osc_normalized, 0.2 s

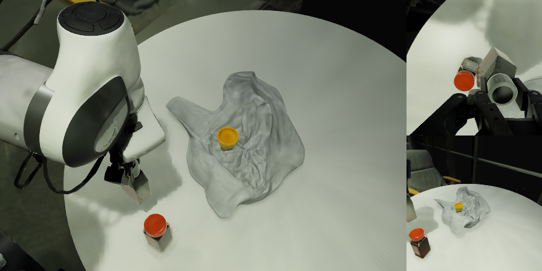R 419 120 226, -4 1 -100, 87 50 -3, 32. Camera 249 -186 873, 40 33 -85, 63 -78 0

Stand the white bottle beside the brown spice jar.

[-0.056, 0.011, -0.179, -0.003, 0.002, 0.015, 1.00]
